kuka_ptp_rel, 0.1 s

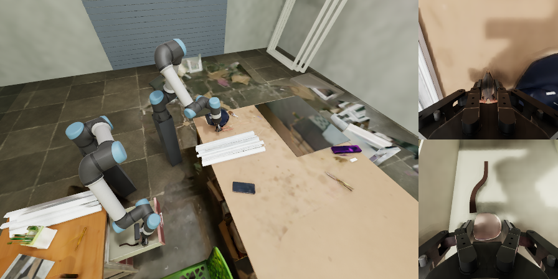R joints -181 -13 68 -134 -118 111, 701 -298 36, -18 -47 -87, -94 34 0, 59. L joints -167 -70 120 -144 -83 126, 463 577 350, 4 13 -99, -92 38 1, 21. Camera 1158 -75 1336, -50 41 -76, 63 78 0

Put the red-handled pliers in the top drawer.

R: PTP_REL {A1 0.56, A2 -2.48, A3 0.71, A4 2.06, A5 0.11, A6 0.62}
R: GRIP(58.8)
L: PTP_REL {A1 -0.28, A2 -2.49, A3 -1.34, A4 3.85, A5 0.02, A6 -0.28}
L: GRIP(0.3)
